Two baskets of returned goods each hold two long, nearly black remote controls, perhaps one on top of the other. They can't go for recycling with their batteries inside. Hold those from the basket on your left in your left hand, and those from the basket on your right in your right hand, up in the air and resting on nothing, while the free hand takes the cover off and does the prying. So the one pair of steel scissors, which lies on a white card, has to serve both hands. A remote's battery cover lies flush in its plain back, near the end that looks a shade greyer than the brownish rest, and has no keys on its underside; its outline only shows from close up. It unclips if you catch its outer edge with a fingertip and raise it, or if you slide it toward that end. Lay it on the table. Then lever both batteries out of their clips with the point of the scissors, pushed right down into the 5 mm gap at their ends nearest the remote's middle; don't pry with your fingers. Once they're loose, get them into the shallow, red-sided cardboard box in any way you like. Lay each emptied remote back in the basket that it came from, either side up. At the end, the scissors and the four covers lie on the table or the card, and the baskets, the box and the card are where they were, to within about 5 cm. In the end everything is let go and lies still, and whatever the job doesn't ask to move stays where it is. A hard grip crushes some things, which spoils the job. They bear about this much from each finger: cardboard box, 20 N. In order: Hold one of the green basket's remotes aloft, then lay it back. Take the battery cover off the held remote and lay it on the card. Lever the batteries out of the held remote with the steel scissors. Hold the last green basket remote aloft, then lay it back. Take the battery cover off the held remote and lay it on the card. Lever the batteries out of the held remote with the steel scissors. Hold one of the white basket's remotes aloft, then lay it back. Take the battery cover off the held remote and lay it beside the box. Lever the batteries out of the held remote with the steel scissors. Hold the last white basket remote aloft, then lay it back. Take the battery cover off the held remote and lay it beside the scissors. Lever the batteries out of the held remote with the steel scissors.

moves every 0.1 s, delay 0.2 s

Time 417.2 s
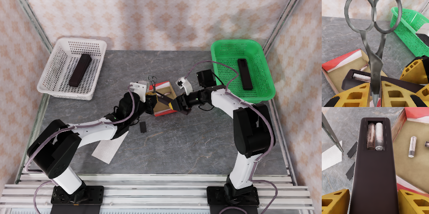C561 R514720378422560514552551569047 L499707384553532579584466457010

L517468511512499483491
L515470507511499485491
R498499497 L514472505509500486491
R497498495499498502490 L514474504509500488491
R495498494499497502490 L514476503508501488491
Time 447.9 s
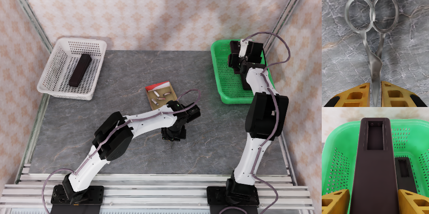C561 R593708434503561579600499497046 L515742342499600500600501493010

R499516500 L501503500
R499531499 L501506500
R499547498 L500509500
R498557495497500501490 L501510501
R498559495497500501490 L501511501
R498554496 L501512501
R499544497 L501511501
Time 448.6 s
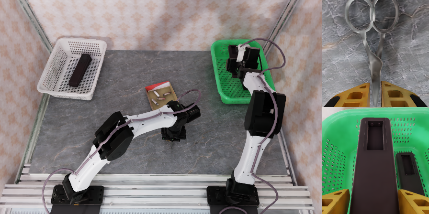C561 R593719434503561579600499497046 L515743342498600499600502493010

R499541497 L501510500
R498539497 L500509500
R498535496 L500508500500500499527
R498532495 L500508500500500499527
R498523494 L500499500500500499521
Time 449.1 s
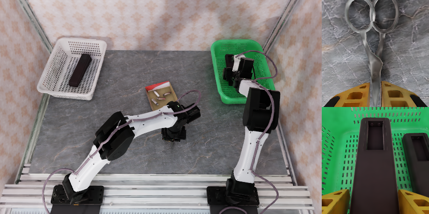C561 R593736435503561579600499496046 L515744342499600499600501493015

R498517494 L500488500
R497513493 L501471501
R497513492 L501457500
R497515491497499502490 L501453500
R497514489496499502514 L492450501501500500500
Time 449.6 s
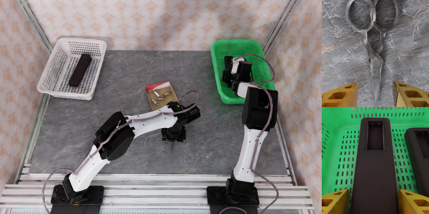C561 R593738436504559581600499496047 L516741343499600500600501493036

R497513488496499502511 L484447501
R497511490496500501510 L483453501
R497499488497500501500 L476452509503501499524
R497490484497500501500 L468453516505501498524
R497488483497499502500 L469458515506501498514
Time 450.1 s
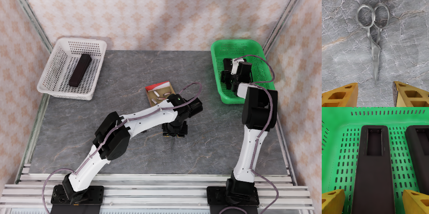C561 R593739435504560580600499496057 L515733344498600499600502493041

R497474483 L463467517507502499500
R498462482498500501500 L459476519508503500500
R498459479496500501500 L456481524509503500500
R498471480495500501500 L471481525510502498500
R498475476492500502500 L474478529512503497500
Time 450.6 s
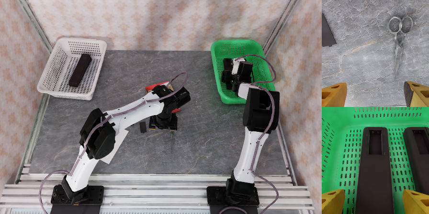C561 R593734433504560580600499496057 L503725348499600501600501494060

R498476473489500502500 L473478529513504496500
R498469470487500502500 L466478530513504497500
R499468475490500501500 L472477528513503497500
R500460477491500501500 L473475530514503497500
R500460475490500500500 L471475529514504497500
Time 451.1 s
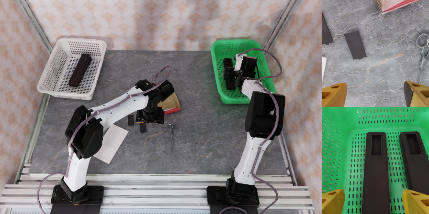C561 R592723427503565576600500496057 L489723358499600507600501493060

R500458471487500500500 L465475531513504497500
R500465473489500500500 L471475527512503498500
R500472475490501500500 L472473528513503498500
R500482475490501500500 L472473527513504498500
R500484476490501500500 L466471528514504498500
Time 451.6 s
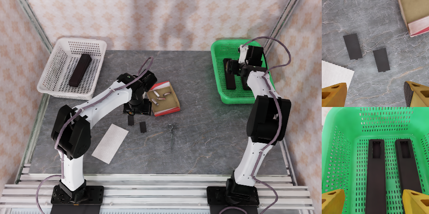C561 R592711425502569572600500497057 L478720365501599513600500493060

R500484479493501500500 L471472525513503499500
R500485482495501500500 L471471526513503499500
R500487483496501500500 L471471526513504499500
R500486485 L466469529514504499500
R501484486 L471470525513503498500
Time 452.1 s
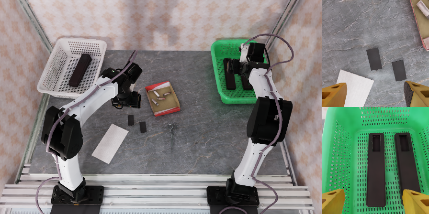C561 R592709422502574567600500496057 L467716373503598519599499490060

R501484487 L472469524513503498500
R501485490 L473469524513504498500
R501490493 L469467528514504498500
R501499496 L475468525513503497500
R500505497 L477465526514504497500
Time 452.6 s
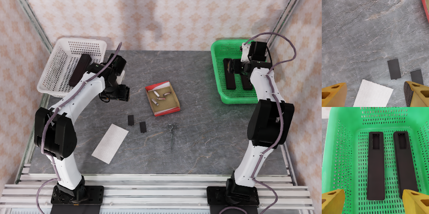C561 R592705419503574567600500496057 L455712380502597525599501490060

R500506499 L478461529515505496500
R500504500 L474456534517505496500
R500504501 L478460530516504496500
R500503501 L478464529516505497500
R500503501 L477467529515505497500
